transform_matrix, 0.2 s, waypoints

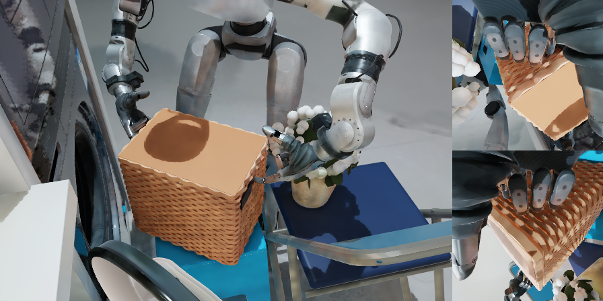R 144 -90 331, 7 93 35, -66 -22 72, 90, tips -35 -58 129, -40 -171 116, -7 -90 78, 6 -94 73, 21 -99 74. L 180 183 357, -18 -98 5, 17 -8 -98, 89, tips -15 48 139, -25 162 135, 3 91 84, 15 95 78, 26 99 74. Camera 698 309 863, -67 -27 -69, -36 93 -1
right matrix: -0.746 -0.662 0.069 0.144 0.284 -0.223 0.933 -0.090 -0.602 0.716 0.354 0.331; gripper: 0.090; thumb: -0.035 -0.058 0.129; index: -0.040 -0.171 0.116; middle: -0.007 -0.090 0.078; ring: 0.006 -0.094 0.073; little: 0.021 -0.099 0.074
left matrix: -0.970 0.169 -0.176 0.180 0.165 -0.076 -0.983 0.183 -0.180 -0.983 0.046 0.357; gripper: 0.089; thumb: -0.015 0.048 0.139; index: -0.025 0.162 0.135; middle: 0.003 0.091 0.084; ring: 0.015 0.095 0.078; little: 0.026 0.099 0.074

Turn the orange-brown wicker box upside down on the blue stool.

right matrix: -0.752 -0.657 0.056 0.139 0.268 -0.228 0.936 -0.100 -0.602 0.719 0.347 0.330
left matrix: -0.972 0.159 -0.175 0.179 0.163 -0.084 -0.983 0.194 -0.172 -0.984 0.056 0.357
